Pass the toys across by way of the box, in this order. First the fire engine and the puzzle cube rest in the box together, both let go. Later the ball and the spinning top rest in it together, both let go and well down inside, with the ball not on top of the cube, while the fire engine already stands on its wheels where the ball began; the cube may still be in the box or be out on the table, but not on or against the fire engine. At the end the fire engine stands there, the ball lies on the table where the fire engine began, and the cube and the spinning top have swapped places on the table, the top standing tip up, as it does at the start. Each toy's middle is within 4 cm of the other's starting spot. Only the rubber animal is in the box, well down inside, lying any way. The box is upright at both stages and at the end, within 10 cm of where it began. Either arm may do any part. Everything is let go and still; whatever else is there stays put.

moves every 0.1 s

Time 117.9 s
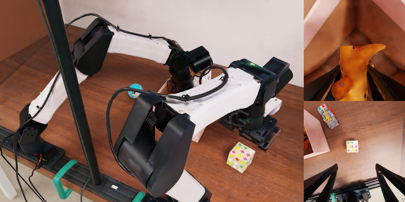C541 R558637371524593526572500431085 L531667436530594517528509404050

L497510502
L497508502
L497508502
L497508502
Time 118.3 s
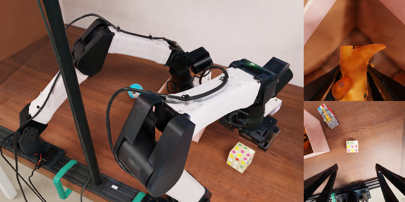C541 R558637371524593526572500431085 L531668436529594518528509405050

L498507502
L498506501
L499504501
hold
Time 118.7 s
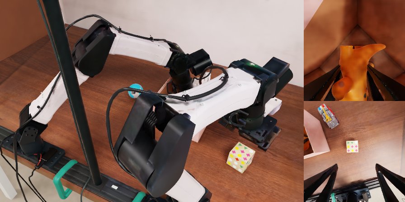C541 R558637371524593526572500431085 L531669436527594519529510405050

hold
hold
L500500500500500499540
L500500500500500500540
L499499500500500500540
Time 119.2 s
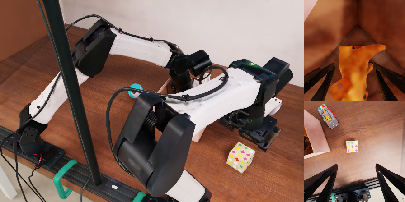C541 R558637371524593526572500431085 L531670436528594519529510405090

L500498500500500500512
L500498500500500500507
L500498500
L500498500
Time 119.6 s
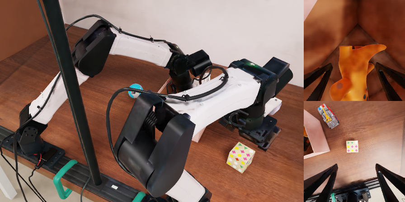C541 R558637371524593526572500431085 L530670436527594519529510405099

L501498500
L501498500
L501497500
L501497500
L501498500
L502497500
L504486501499501499500
L506474502
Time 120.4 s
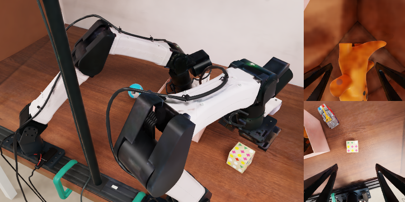C541 R558637371524593526572500431085 L529668436525595518529510405099

L503456503498501495500
L497447502497502494500
L479441499496502494500
L473426500497503490500
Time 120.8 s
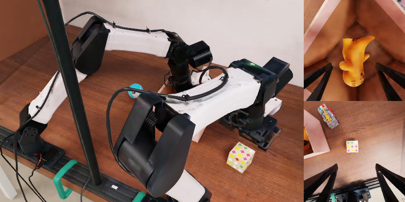C541 R558637371524593526572500431085 L526659434524596515528508404099

L465430502498502489500
L460448500497503492500
L461471497496503496500
L472486497496503498500
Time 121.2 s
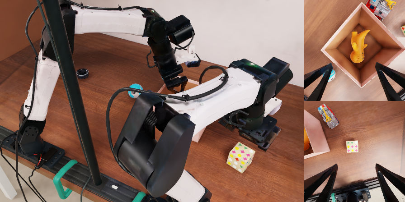C541 R558637371524593526572500431085 L515642435531594514529505404099

L476488497497503498500
L477487497498503497500
L477484498498503496500
L481483499498503495500
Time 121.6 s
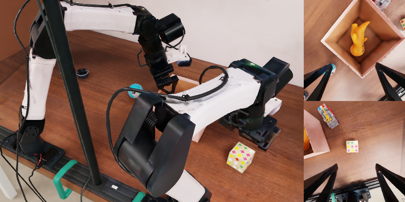C541 R558637371524593526572500431085 L508641433530595511528503404099

L484484499499503496500
L487488499499502496500
L488490499499502497500
L488490499498502497500
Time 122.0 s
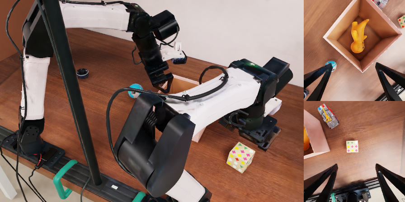C541 R558637371524593526572500431085 L505639433531594511527502404099

L488489500499502497500
L487489499499502497500
L489490499499502497500
L492492499499502497500
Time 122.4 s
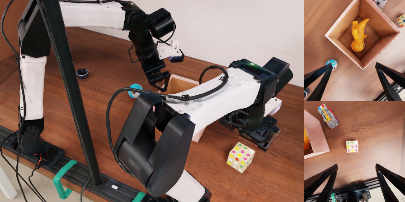C541 R558637371524593526572500431085 L503638433532594511527502404099

L494494500499502497500
L494494500498502498500
L495493500499501497500
L496493500499501497500
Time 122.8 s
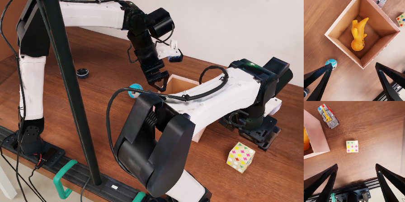C541 R558637371524593526572500431085 L502637433532594510527501404099

L497493499
L499496500
hold
hold
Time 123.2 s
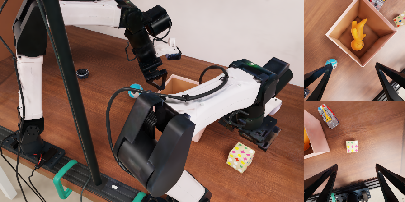C541 R558637371524593526572500431085 L501636433534594509526500403099

hold
hold
hold
hold
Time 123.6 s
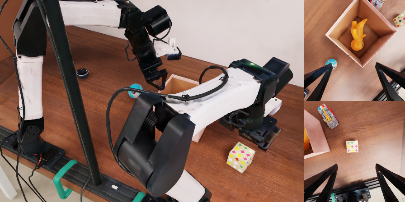C541 R558637371524593526572500431085 L501636433534593509526500403099

hold
hold
hold
hold
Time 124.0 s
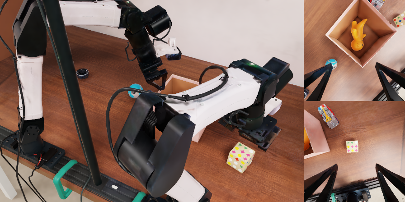C541 R558637371524593526572500431085 L501636433534593509526500403099

hold
hold
hold
hold
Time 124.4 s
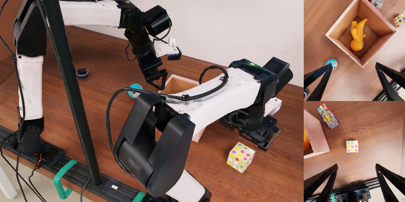C541 R558637371524593526572500431085 L501636433534593509526500403099

done
